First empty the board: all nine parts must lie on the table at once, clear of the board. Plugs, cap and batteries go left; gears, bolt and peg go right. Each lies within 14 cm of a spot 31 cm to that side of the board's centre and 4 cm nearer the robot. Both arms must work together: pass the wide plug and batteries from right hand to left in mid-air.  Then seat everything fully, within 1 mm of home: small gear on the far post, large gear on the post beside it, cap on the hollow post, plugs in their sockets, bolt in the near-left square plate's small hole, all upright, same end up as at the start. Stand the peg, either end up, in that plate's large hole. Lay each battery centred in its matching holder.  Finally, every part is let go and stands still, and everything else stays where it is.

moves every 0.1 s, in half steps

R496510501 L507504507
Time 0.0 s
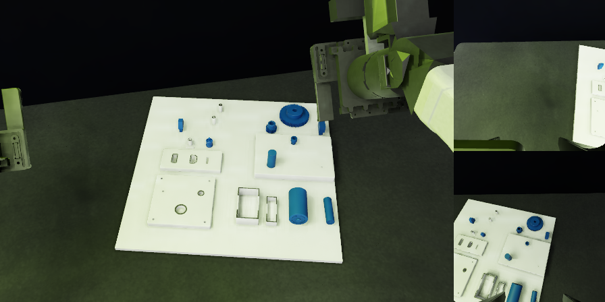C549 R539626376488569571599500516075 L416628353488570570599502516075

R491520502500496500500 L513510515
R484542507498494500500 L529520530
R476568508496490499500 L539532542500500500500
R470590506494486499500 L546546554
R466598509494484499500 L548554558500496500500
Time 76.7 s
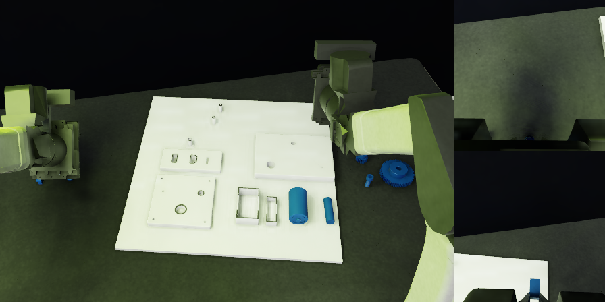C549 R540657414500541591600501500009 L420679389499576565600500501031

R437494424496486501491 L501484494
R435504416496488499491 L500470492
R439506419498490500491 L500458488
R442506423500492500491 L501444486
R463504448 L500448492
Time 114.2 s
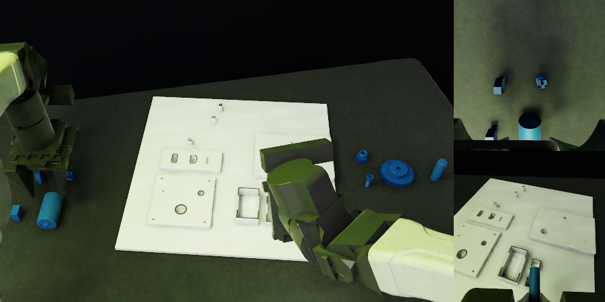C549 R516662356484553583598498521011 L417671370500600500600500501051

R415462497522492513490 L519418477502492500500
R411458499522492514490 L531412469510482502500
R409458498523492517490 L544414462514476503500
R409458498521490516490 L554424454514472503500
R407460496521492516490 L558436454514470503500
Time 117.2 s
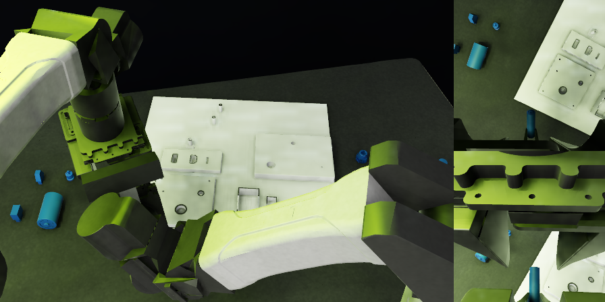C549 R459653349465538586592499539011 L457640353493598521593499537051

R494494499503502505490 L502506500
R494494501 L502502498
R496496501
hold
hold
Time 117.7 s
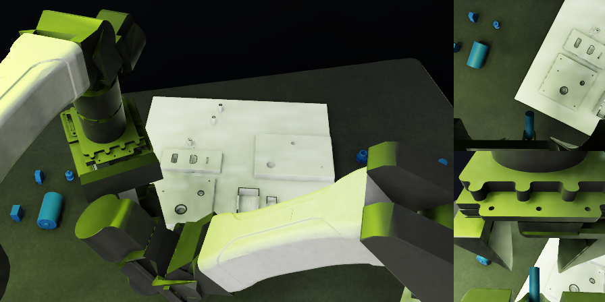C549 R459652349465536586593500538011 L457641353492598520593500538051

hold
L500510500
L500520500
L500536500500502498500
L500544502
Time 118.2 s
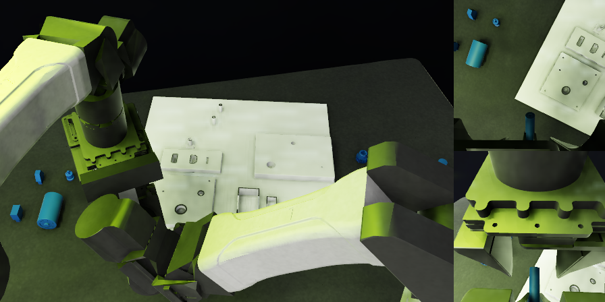C549 R458652349465536587593500538011 L457644352491598518593501538051

L501540506
L502520511507504495500
L504516513507504495500
L502514513507504495500
L500516508505504495500
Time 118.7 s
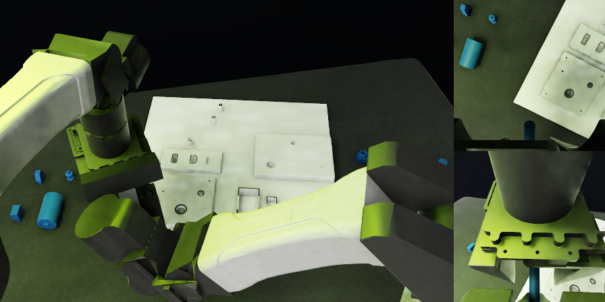C549 R458652349465536587593500538011 L457649352491598519593501537051

L501520506505504497500
L501516506503504496500
L501514506503504496500
L500514508505504497500
L501514504
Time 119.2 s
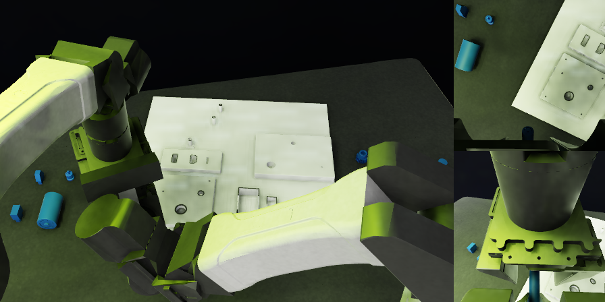C549 R458652349465536587593500538011 L457652353492598520593500537051

L500512502
L500506502
L500504502
L500504502
L498504500
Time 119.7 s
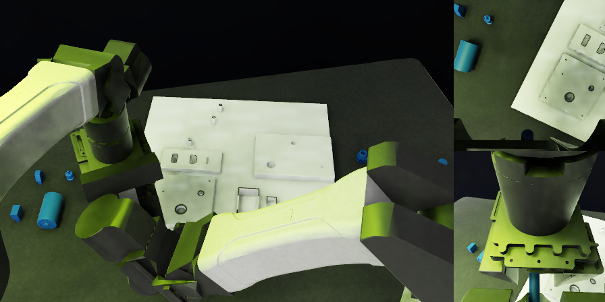C549 R458652349465536587593500538011 L457653353492598520593500536051

hold
hold
L500494502
L500492502
L500492502
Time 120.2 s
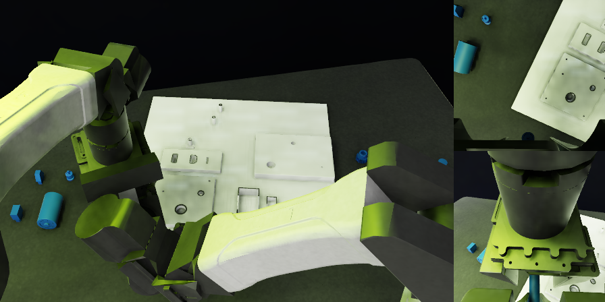C549 R458652349465536587593500538011 L457654354492598520594500535051

L500494500
L500496500
hold
hold
hold
L500500500498498500460
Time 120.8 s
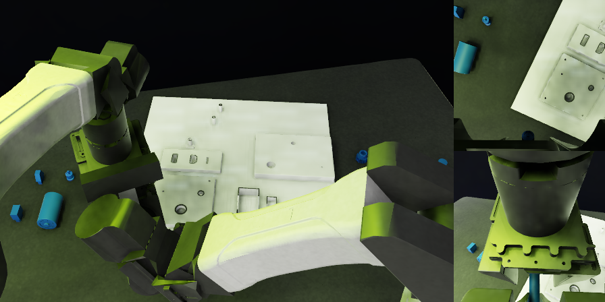C549 R458652349465536587593500538011 L457653354493597521594499535044

L500500500498498500460
L500500500498498500463
L500500500500498500484
L502500500500500500489
L502500500500500500489
L502500500500500500489
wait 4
R500502500498500500540
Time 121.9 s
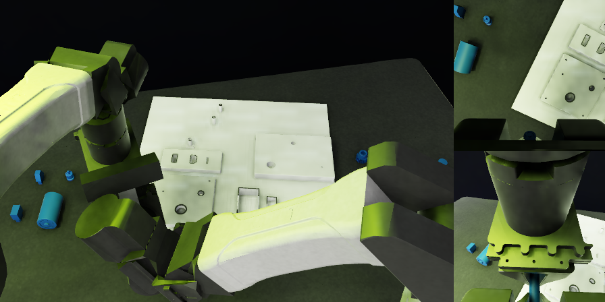C549 R459652349465536587593500537013 L457653354493598521593499536012

R500500500498500500540
R500500500498500500537
R500498502500500502515
R500496502
R500496502
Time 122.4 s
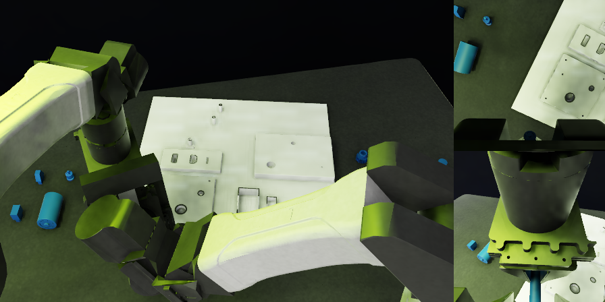C549 R459653349464537586592500538053 L457653354493598521593499536012

R500496502
R500496502
R503492495
R507488487
R516482469
R528474451
R559470450500504498500 L495498503
R585472464498510498500 L489496506
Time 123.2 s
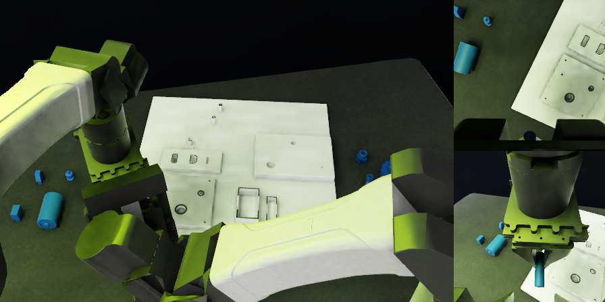C549 R461650342462537585592502540052 L457652354493597521593499536012

R583480484499512496500 L489498506
R587496503497514493500 L477500512
R591508516493512493500 L468500516
R601516526491512492500 L463500521496504501490
R604514533491510494500 L456512526491510502490
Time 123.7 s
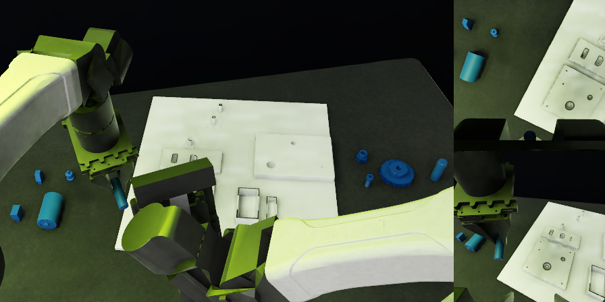C549 R477649344470540586595501533052 L452650358493597523593497538012

R596510531491508496500 L450522525485518501490
R589512526489504496500 L446530526484522501490
R587514525489502494500 L446540524480528500490
R587516523489502492500 L451544523478532500490
R588520521489500492500 L455548522478536498490
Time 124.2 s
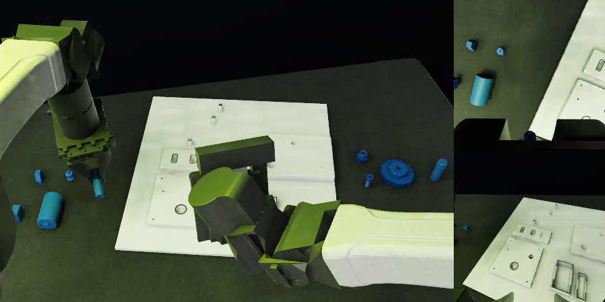C549 R495650351477546586597504524052 L442655366495599516596500528012

R588520521487500491500 L455554520476538497490
R588520521487500491500 L454556515476538497490
R584520519487498491500 L454556517476538497490
R582522516487496491500 L461566511480534498490
R582522516487496491500 L468576506482528498490
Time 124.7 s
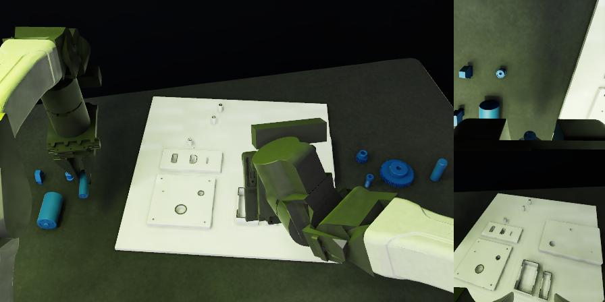C549 R513653359483552584599505517052 L434664372499600505599501510012

R580522516487496491500 L473584501484526497490
R578522516487494491500 L483580505488518498490
R577522515487494491500 L489574506494512499490
R575522515487494493500 L493566505498508500490
R574522517487494493500 L496554501500506498490
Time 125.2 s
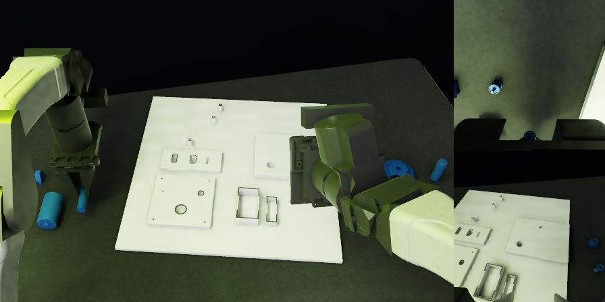C549 R531655365490557581599504510052 L432675372500600500600500503012

R572522516487494493500 L496548499
R571522520485494493500 L496542499
R569514524487494493500 L496534499
R569504530491494496500 L495530497
R569498534495494497500 L495528493494504501490
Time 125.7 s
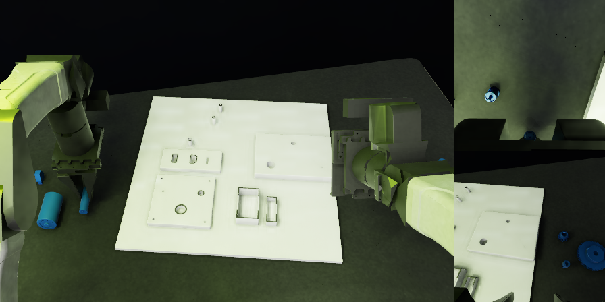C549 R548660370495566575600503504052 L432677373500600502600500502012

R571498534495494495500 L496528491494504501490
R571500534493494495500 L496528491494504501490
R570500536493494495500 L496526491494504501490
R571504534495496495500 L496522491
R566508529497496495500 L496516491
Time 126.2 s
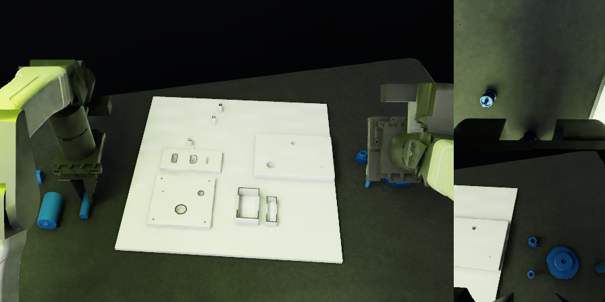C549 R564663377498570571600502500052 L432680372500600500600500501012

R557510523497494495500 L497508495
R544504523499494496500
R536500525503494495500 L497498504
R528500522505494495500
R525502519505494495500
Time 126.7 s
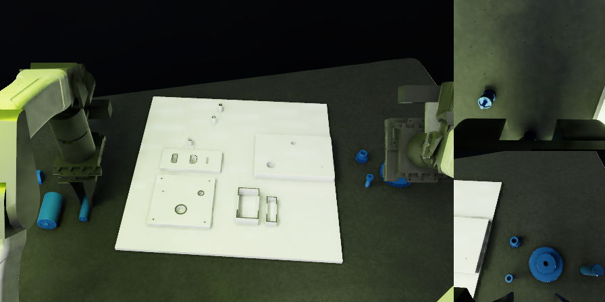C549 R572667379498573568600502500052 L431681372500600499600500500012

R523498519507494495500
R522494521507496495500
R522492523509496496500
R522494523507496495500
R522494521507496495500
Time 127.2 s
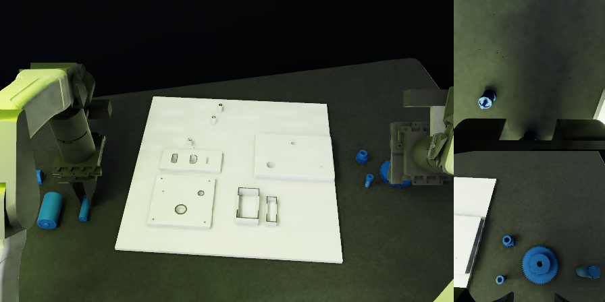C549 R575670379497574567600503501052 L431681372500600499600500500012

R518490520507496495500
R515486519509496494500
R511484518509496494500
R509484516507498495500
R509486514507498495500
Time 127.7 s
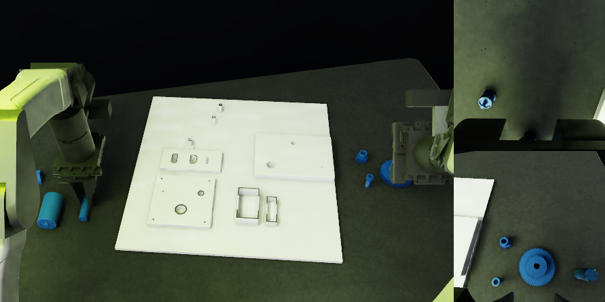C549 R576670380497573568600502501052 L431681372500600499600500500012

R507488514507498495500
R508488512505498495500
R506490509
R505494505
hold
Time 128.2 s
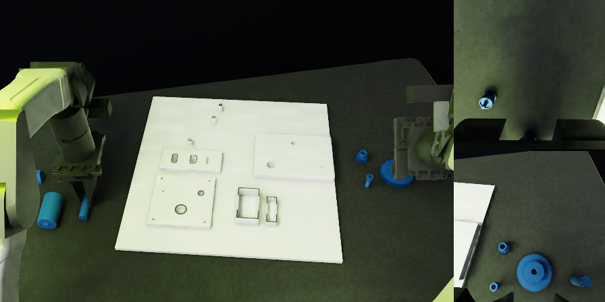C549 R577668382498571570600500502052 L431681372500600499600500500012

hold
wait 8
R498506508 L500500500500500500521
R498512520 L500500500500500500521
R497516534 L500488500500500500520
R501512545 L500476500
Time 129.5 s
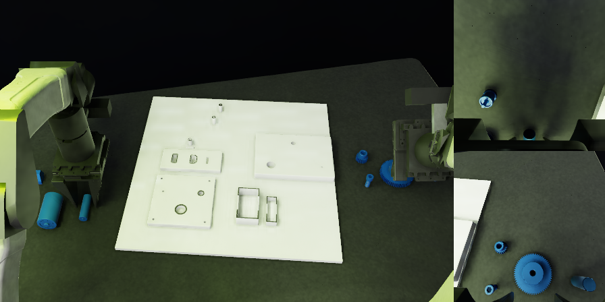C549 R577671383498573568600501502052 L431680372500600499600500500032

R499510549 L500452500
R497512546508500500500 L500434498
R495514534506502499500 L496416497506502499500
R497514524506502499500 L493406496511504498500
R496504520506502499500 L491418494511504498500
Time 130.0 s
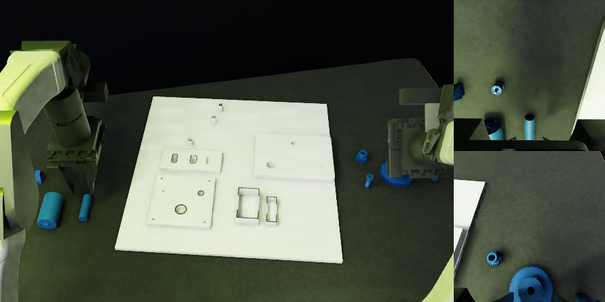C549 R578676388498573568600500502052 L431671373500600500600500500032

R495502515 L482434507525508499500
R494506511 L477456516539510498500
R493506507 L473478523550514496500
R491508502 L471494535556516495500
R490506500 L473500556564518496500
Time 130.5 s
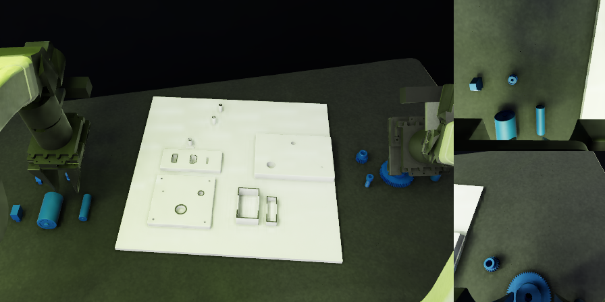C549 R578676390499571570600500502052 L426668371502599517600499495032

R490506500 L475498564566518497500
R490506500 L484488562555516499500
R490506498 L486480560551514498500
R490508498 L489476555547514499500
R495508497 L490480541543512498500
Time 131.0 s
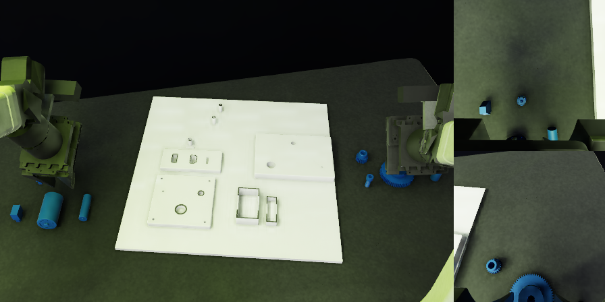C549 R577676391499571571600500502052 L422672377506592540599499489032

R497506495 L489480533537512499500
R499504496 L489478533535510499500
L490478531535510499500
L493476527533510498500
L496474522527508499500
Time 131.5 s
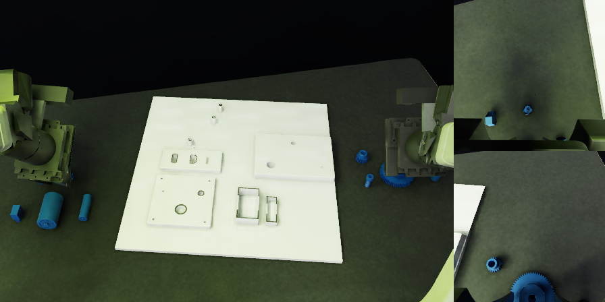C549 R577676390499571570600500501052 L419674380508586551599499485032

L498472520524508501500
L501472516520506500500
L502474511516506501500
L500476508512504500500
L501476504512504500500
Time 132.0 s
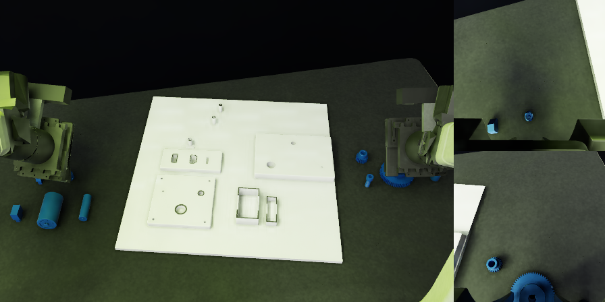C549 R577676390499571570600500501052 L419672382510582556599500483032

L502478502508502500500
L502486502
L502496502
hold
L500504498
L500504498
L500504498
L500504498
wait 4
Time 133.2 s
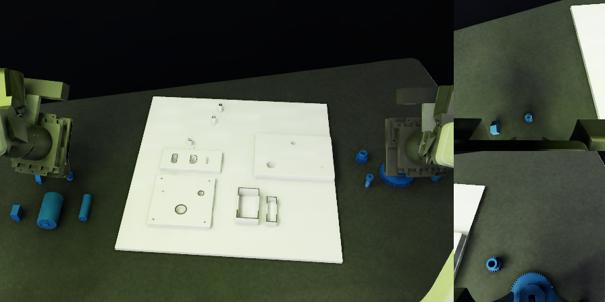C549 R577676390499571570600500501052 L419670382510580559598501482032

R500500500500500500460 L500510508
R500500500500500500460 L503516517
R500500500500500500462 L504524529
R500500500500500500471 L504530540
R500500500500500500471 L502532541
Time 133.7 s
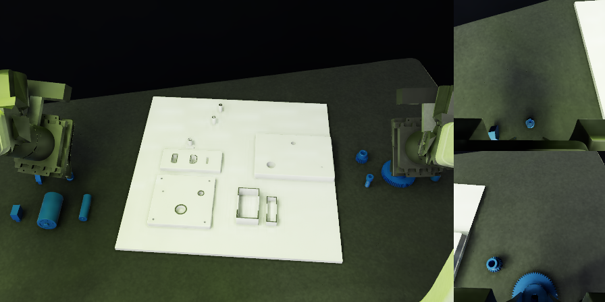C549 R577676390499571570600500501030 L419673384510581557598500482032

R500500500500500500471 L503530537
R500488500 L504528529
R500478500 L505524525
R500454500 L506518522
R500430500 L505516517
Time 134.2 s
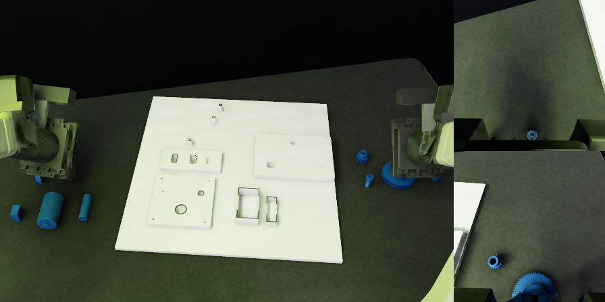C549 R577676389498573569600501501030 L419678387511581558598500482032

R486406511502498500490 L505512515
R473392523506496499490 L506514511
R467408520504496499490 L505514507
R450440517500494500490 L505514507
R436468516498494502490 L505514505
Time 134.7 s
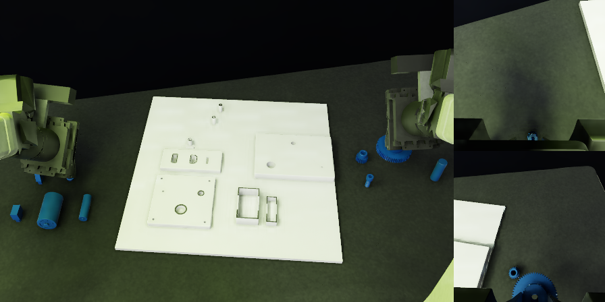C549 R570662393496571571600500506030 L419678388510580559598501482032

R427480520496492501490 L505514505
R421482529500492502490 L505512505
R425480538502494500490 L501506504
R429488541502496500490 L499498506
R427496541500496500490 L497494505
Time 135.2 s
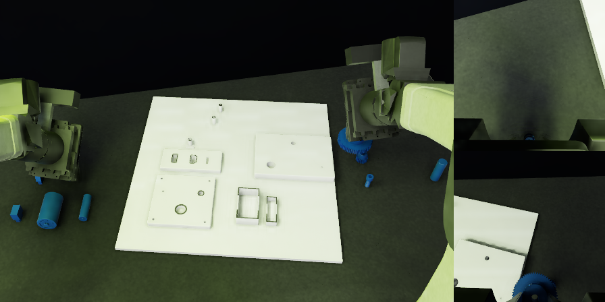C549 R553660397489572569599501516030 L420680388511581558598500482032

R427496541500494500490 L497494505
R426492543502494500490 L499494504
R426490544502494500490 L499496504
R424490544502494500490
R424492542502494500490
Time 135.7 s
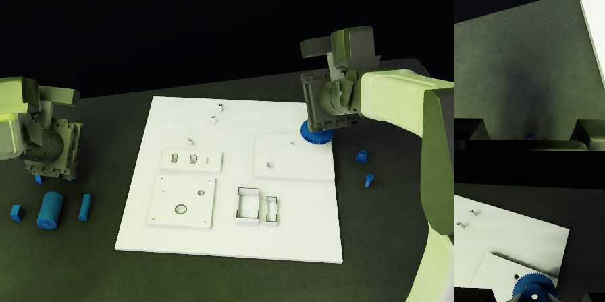C549 R536661404483572568597500524030 L420679389510580559598500482032

R423496540502494502490
R423496538500494502490
R425496540500494500490
R423496540500494500490
R421496539500494500490
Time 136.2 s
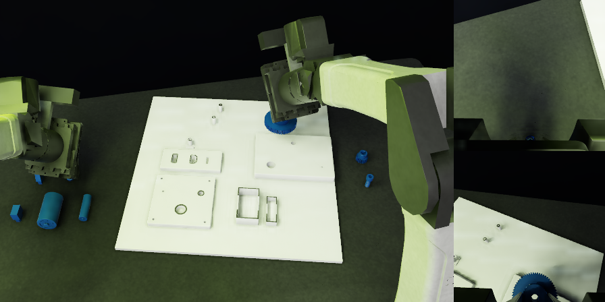C549 R519661410478571567595500531030 L420679389510580559598500482032

R422500535498494500490
R422502535498492500490
R422502534498492500490
R422502534498492500490
R424506532498492500490
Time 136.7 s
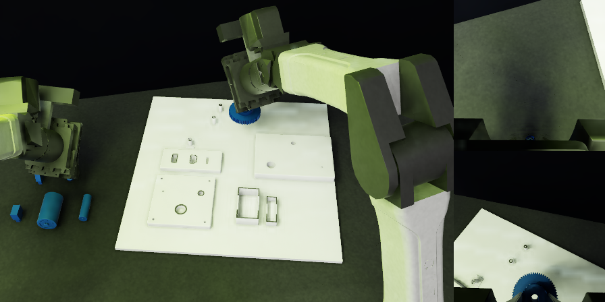C549 R502661417472570565592500539030 L420679389510580559598500482032

R431508529498494500490
R442512523496494499490
R455512520
R475510513
R484516509
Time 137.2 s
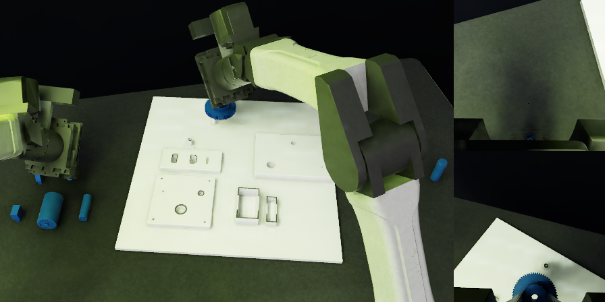C549 R492662421469571564590501543030 L420679389510580559598500482032

R488520508498500500490
R488524510
R486522511
R483518513
R480512517
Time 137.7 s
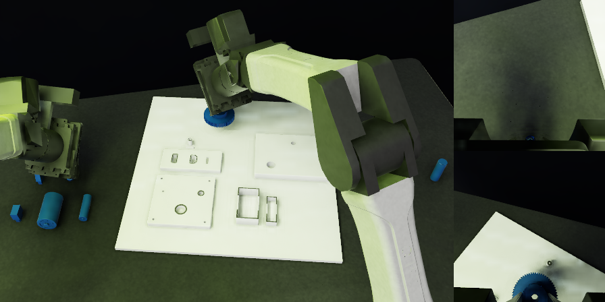C549 R491667420470573561590501544030 L420679389510580559598500482032

R484510517
R486510518
R490506518505500503490
R491502516
R491504515
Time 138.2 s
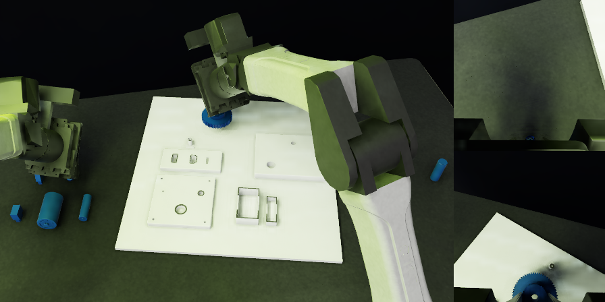C549 R490668421469572562590501544030 L420679389510580559598500482032

R493506513
R493506513
R493506513
R494502511
R494496509
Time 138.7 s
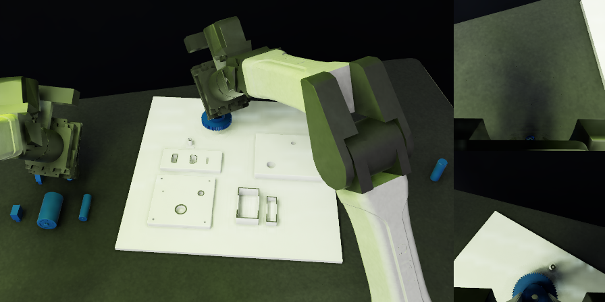C549 R490670421469573562590501544030 L420679389510580559598500482032

R494488509
R497490505
R498496502
hold
hold
hold
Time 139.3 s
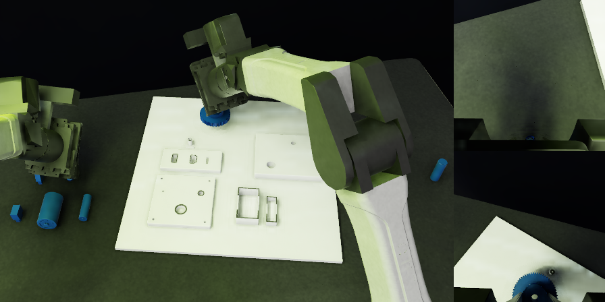C549 R489669423469571563590501544030 L420679389510580559598500482032

L500500500500500500468
R498504498 L500500500500500500468
R500506498 L500500500500500500481
R500510498 L500500500500500500490
R500512498 L500500500500500500490
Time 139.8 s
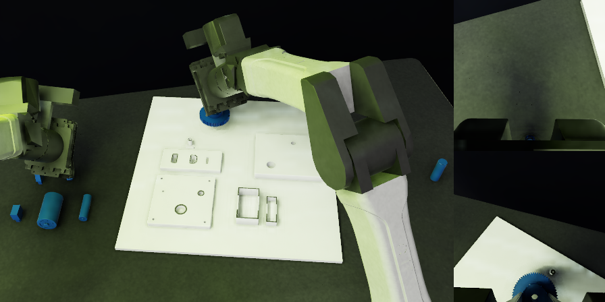C549 R489669423469571563590501544030 L420679389510580559598500483010

R500514498 L500500500500500500490
R500516498
R503520496
R503522496
R502524498
